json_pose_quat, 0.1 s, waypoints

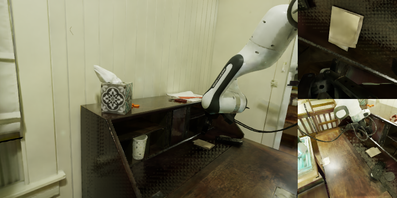R 573 -260 133, 33 -27 -90, -20 91 -35, 88. Camera 204 600 467, 68 -71 -20, -71 -70 6
{"arm": {"position": [0.573, -0.260, 0.133], "rotation": [0.150, -0.130, 0.967, -0.162], "gripper": 0.088}}

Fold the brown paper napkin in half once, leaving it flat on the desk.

{"arm": {"position": [0.568, -0.263, 0.131], "rotation": [0.147, -0.131, 0.967, -0.164], "gripper": 0.087}}
